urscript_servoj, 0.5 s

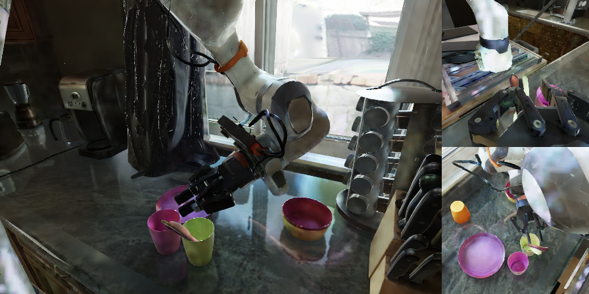R joints -9 25 -21 -118 15 73 -1, 284 -98 163, -71 60 -36, 65 76 1, 37. Camera -12 -356 457, 80 45 -41, 47 -88 -4
servoj([-0.1615, 0.4350, -0.3680, -2.0515, 0.2674, 1.2673, -0.0134])
rq_move(150)

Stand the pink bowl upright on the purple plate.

servoj([-0.1695, 0.4229, -0.3678, -1.9339, 0.2419, 1.2391, -0.0118])
rq_move(148)
